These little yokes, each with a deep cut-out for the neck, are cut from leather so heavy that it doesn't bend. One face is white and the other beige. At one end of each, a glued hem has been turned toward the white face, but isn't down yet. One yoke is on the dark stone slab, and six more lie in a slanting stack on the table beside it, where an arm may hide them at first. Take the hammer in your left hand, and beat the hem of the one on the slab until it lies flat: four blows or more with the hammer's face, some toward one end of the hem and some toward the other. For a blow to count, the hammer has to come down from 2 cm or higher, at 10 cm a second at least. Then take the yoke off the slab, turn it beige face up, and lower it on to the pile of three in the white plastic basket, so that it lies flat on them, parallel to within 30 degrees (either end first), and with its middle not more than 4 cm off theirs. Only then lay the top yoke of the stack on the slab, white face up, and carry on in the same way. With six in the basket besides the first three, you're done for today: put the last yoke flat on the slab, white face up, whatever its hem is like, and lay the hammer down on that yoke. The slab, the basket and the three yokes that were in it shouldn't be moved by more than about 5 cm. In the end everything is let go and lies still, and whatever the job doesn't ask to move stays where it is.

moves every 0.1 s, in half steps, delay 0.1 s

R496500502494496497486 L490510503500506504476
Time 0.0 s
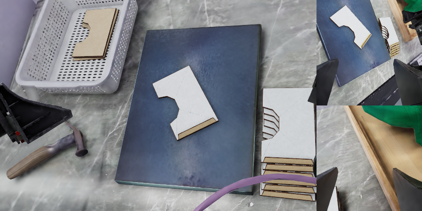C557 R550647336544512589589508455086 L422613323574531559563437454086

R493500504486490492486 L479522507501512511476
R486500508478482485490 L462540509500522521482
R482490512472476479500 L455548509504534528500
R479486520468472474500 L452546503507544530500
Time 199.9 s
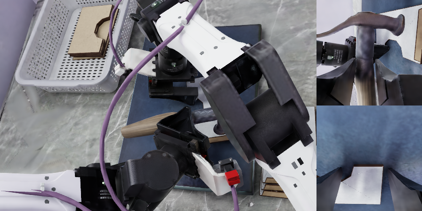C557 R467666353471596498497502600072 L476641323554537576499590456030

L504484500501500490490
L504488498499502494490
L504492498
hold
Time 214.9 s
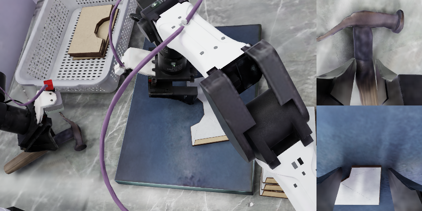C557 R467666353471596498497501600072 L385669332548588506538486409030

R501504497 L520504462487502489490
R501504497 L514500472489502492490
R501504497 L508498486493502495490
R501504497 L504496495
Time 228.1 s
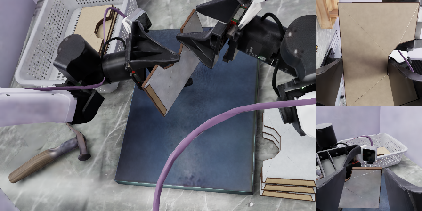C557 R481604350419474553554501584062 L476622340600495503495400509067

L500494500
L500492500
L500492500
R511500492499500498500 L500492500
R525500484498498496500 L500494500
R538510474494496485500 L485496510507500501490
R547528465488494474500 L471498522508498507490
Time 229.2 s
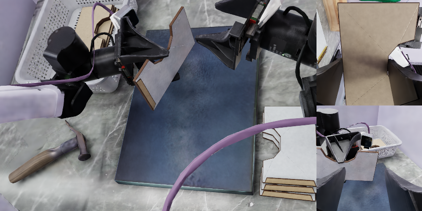C557 R489605345415489551552493585062 L467623348600503509503400503067

R514590483472488461500 L446514548513502536490
R515576482476490465500 L450520541510502535490
R514574476478488464500 L440522544510500540490
R515578474475488463500 L434524543511500542490
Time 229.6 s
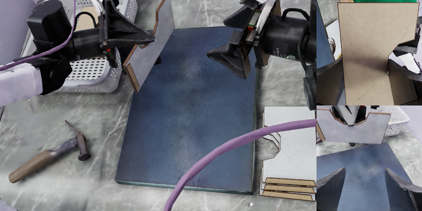C557 R491614344413508549549491587062 L460624357598518512518402496067

R515576474476488465500 L441518534509502538490
R517580473474488464500 L435522540509500538490
R520586471473488462500 L432532542507498542490
R521586475473490467500 L439538538503498539490
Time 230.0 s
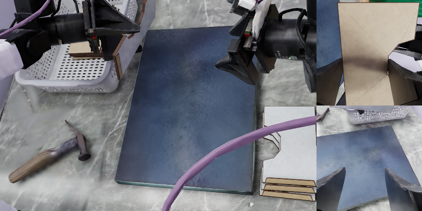C557 R493619342414525545543488590062 L451622365593532517535407487067

R521592472471492463500 L435546544502498542490
R520596471470492462500 L433550544501498543490
R519582472474492464500 L440546540499498539490
R520582473474490464500 L433540544501496540490
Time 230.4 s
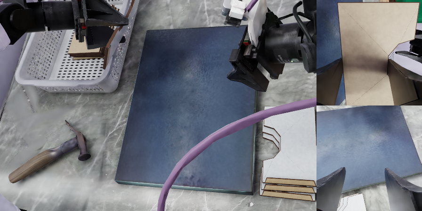C557 R497628341419543540539488591062 L442625374585547524552416483067

R517584468473488462500 L430538543502496542490
R512576468475488466500 L437534539502498538490
R514578467474488464500 L433536544503498539490
R516578466473490462500 L428538544501496540490
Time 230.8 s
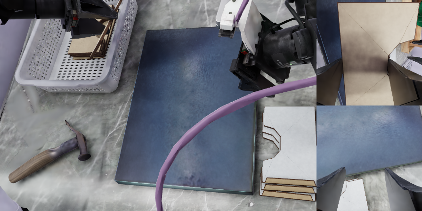C557 R500636339427559534533488594062 L434627383574560530566428480067

R513570470475490466500 L435534540501498536490
R515572469474490464500 L431534544502496538490
R519574467473490462500 L426534545503496539490
R518568470475492466500 L434532543502496538490
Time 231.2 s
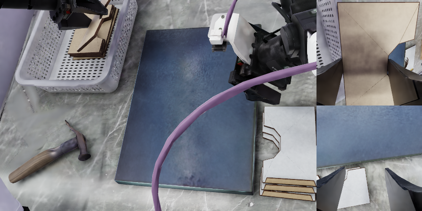C557 R502644338437573526528490595062 L425629391562569537578441479067

R519570467474492464500 L431532544503496539490
R520570466474492462500 L427534546501494540490
R518564470476492465500 L433532541501496536490
R516566471476492465500 L426534545502494538490
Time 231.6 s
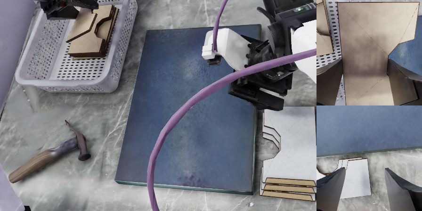C557 R505652336450585519523492597062 L416630401548576544588457479067

R514566472475492463500 L422536545501494540490
R513560474476492468500 L429532541502496538490
R509560475478494473500 L432532539502496538490
R509558475481496481500 L437536527500496534490
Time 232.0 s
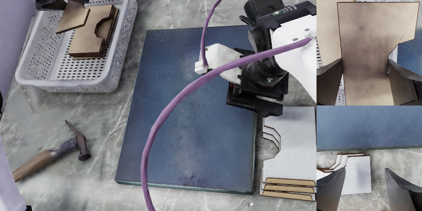C557 R506659335463592512519495598062 L407632409533580550594473480067

R507554476482498485500 L444534526499496532490
R504554477484496488500 L451532522499496528490
R501544477485498490500 L462526514498498522490
R499536478487498493500 L469532506496498518490
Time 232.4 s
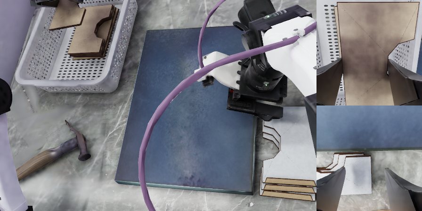C557 R507663335469595509518496598062 L401634414522581554597486481067

R500530475486498496500 L475534500496498514490
R500528475487498498500 L478538501496498514490
R499528473487498498500 L481534503498498513490
R499528473487498498500 L482510510506500511490
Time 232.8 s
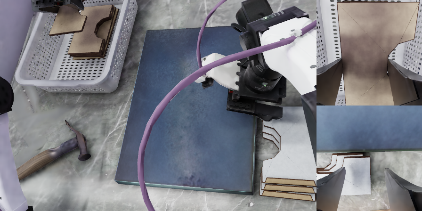C557 R507663335470595509517496598062 L399642413516585550598491483067

R499526473487498498500 L485498515510500510490
R499522478488500500500 L486500512510500510490
R500512484493500499500 L490484510509500509490
R500504488 L493470508510502506490
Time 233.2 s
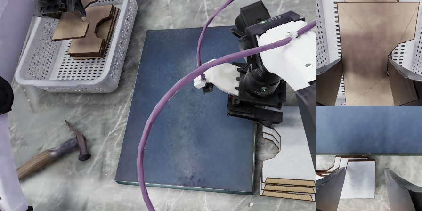C557 R507666333471595505517500599062 L397647414512586550599495484067

R500500491 L496462509511502503490
R500498496 L495462507510502501490
R498496496 L497462506510502501490
R499496498 L497462506510502501490
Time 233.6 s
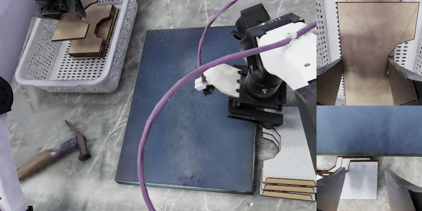C557 R507667332471596504517501599062 L397647415512586551599496484067

R499496498 L498464505510502501490
R498496501 L498466505509502500490
R498496501 L500476504507500501490
R498496501 L502490504
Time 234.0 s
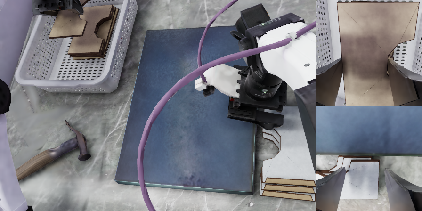C557 R507667331471596503516501599062 L396642415512583554598497483067

R496496502 L501504502
R498496501 L500512500
R498496501 L499512498
R499496503 L500512500
R498496501 L500512500
R499496503 L500510500
R499496503 L500510500
R498496501 L500510500
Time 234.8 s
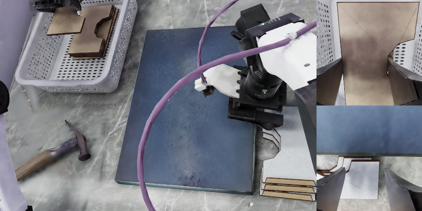C557 R507667331471596503516501599062 L396640416512582556599497483067

R498496501 L501512497
R499496503 L501514497
R499496503 L499512498
R498502501501498502500 L500532500
R497506499501496502500 L501548502
R498510501 L503574505495500498490
R500514500 L501582506
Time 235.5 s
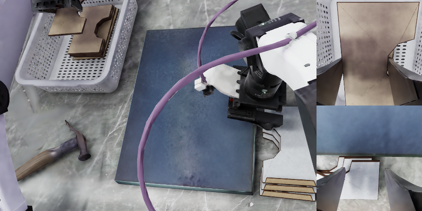C557 R507667331470595503516502599062 L396645415512584554599497483067

R500516500 L502570512
R500518500 L503566514
R499516503 L504560511
R500516504 L503556510
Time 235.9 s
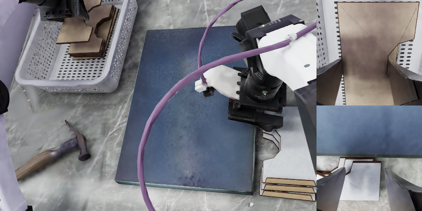C557 R507668331470595503516502599062 L397653417512583554599497483067

R499516503 L504552507
R499516503 L502546504
R501518502 L501548502
R499518503 L502548499
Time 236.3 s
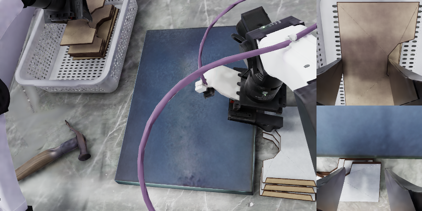C557 R507668331470595504516501599062 L397656418512582556599497483067

R501520502 L501550497
R501520502 L502552495
R501520502 L500546496
R501518502 L502540495
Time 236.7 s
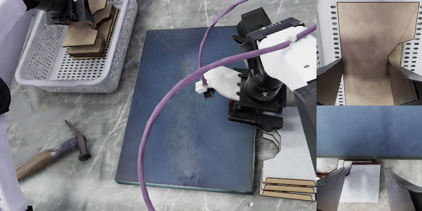C557 R507669331470595504516501599062 L397658419512582556599497483067

R501518502 L502534495
R500518500 L501532493
R500516500 L501530493
R500516500 L500532491
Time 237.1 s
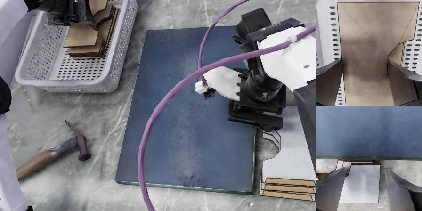C557 R507669331470595504516501599062 L397659419512582556599497483067

R500512500 L500528491
R500512500 L499522494
R501510497 L501510497
R501506497 L500500500
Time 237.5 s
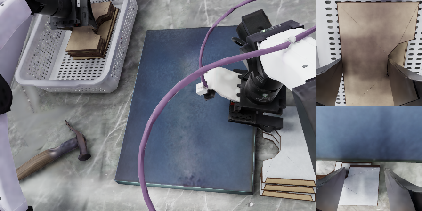C557 R507670332470595504515500599062 L397663418512583554599497483067

R501506497
R501506497
R501506497
R501506497
R501506497
R501506497
R501506497
R501506497
R501506497
R501506497497500499460 L502500499501500497514
R500506496497500499460 L502502499501500497510
R502504504501500497460 L503502501500502500509
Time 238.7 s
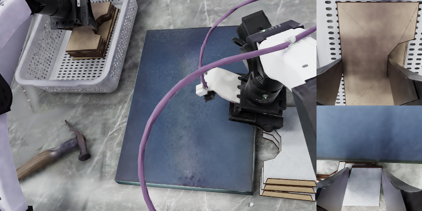C557 R507670330469595502515502599050 L398662418513583554598495483076

R502504504503500496460
R503502510503500496460 L495486496
R507500517503500496460 L494468489
R509496525 L493440483500504500500
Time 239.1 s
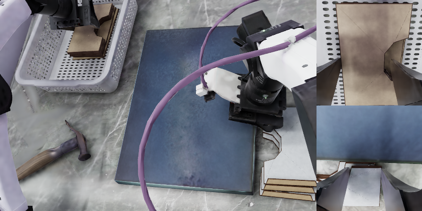C557 R507670330469595502515502599050 L398662418513583554598495483076

R514492534 L492412477498506501500
R515490535 L493400474498506501500
R512478534506498499490 L492372473500512500500
R513466536509500500490 L494358472503516496500
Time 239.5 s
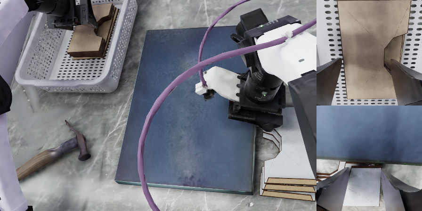C557 R507670330470595498513506599050 L397658417513584552598496482076

R514456538511500499490 L494348464502520495500
R514456538513502500490 L495374466500518496500
R506430540512500498490 L494382444495524496500
R497406536511500499490 L495396421491530496500
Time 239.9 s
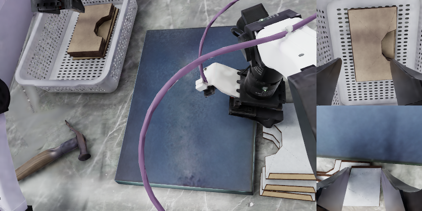C557 R507669333469595498512506599050 L396640417518581555597495475076

R475404541508498498490 L494426394486532496500
R456418536505496497490 L491438379490532494500
R445444521500494496490 L492438377496532493500
R434462513497494495490 L495434391507530492500
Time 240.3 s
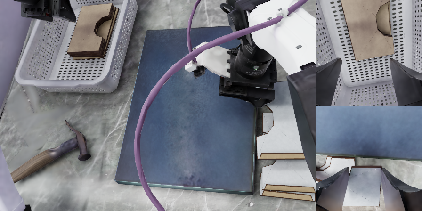C557 R501660341468595502507500600050 L394639400525587542593490464076

R432464517497498495490 L497442411513530491500
R430462527500500496490 L497460411511530492500
R452460524503504496490 L501466436510524493500
R452462521503504496490 L500468434510524493500
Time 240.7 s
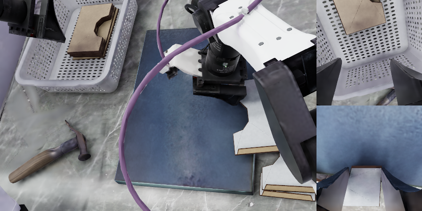C557 R488661345468595498501502600050 L392637386532586539588488455076

R450460521502504495490 L500468429510526493500
R433458532504504495490 L498474408507528492500
R446460522504504495490 L499468428508522493500
R454466516503504496490 L500472429510524493500
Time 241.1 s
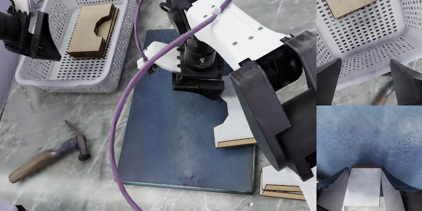C557 R477661349468595498497502600050 L390637375536586536584486447076

R463468516502504495490 L503482426509524491500
R454470525503502496490 L499496407504528491500
R465470519504504495490 L501488427504522491500
R478482505502504495490 L503484430507524492500
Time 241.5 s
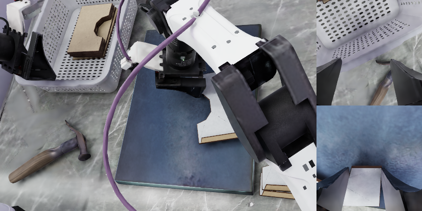C557 R469663353468595497495502600050 L388640364541585533579485440076

R492488498502504495490 L505492425504526491500
R497494506504506495490 L503504405501528490500
R500488512505506497490 L504496423501522490500
R498484513508506498490 L504496420501524490500
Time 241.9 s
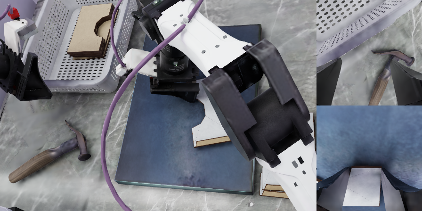C557 R467666351470595494494505600050 L387643354544584530573485434076

R500484512508506498490 L506498415500526488500
R500488512508506498490 L504510395496528489500
R500488512508506498490 L509502411496524489500
R500490512508506498490 L511508416496526489500
